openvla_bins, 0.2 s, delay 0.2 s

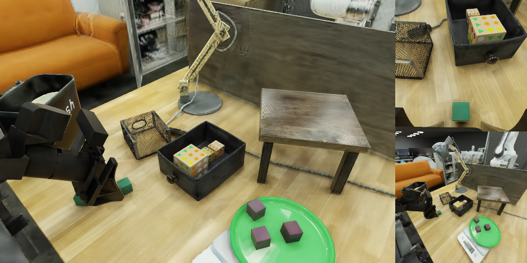R -182 126 578, 67 23 70, 55 49 -68, 54. Camera 468, -2 -80 -60

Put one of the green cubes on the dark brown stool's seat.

128 128 128 129 128 128 190
